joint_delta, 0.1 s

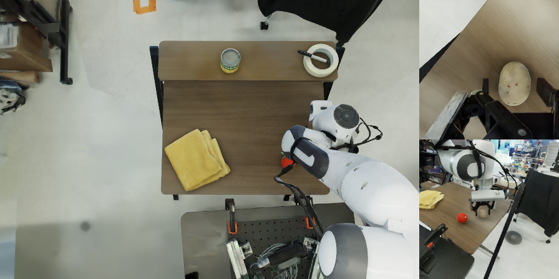R joints -11 49 -2 -108 4 158 -59, 593 -134 17, 0 1 -100, -68 74 0, 68. Camera 419 225 1095, 16 -1 -99, -2 -100 0

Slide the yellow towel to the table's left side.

R507444497467498477506499
